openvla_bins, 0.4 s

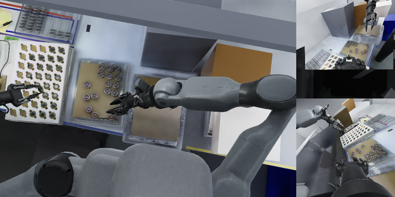R -159 39 1111, -75 21 63, 28 -76 59, 43. L -461 -37 1118, 60 -24 76, 35 94 2, 31. Camera 1320, 0 -18 -98

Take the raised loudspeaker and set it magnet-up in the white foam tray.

145 149 178 191 157 102 125 73 109 174 94 64 162 1
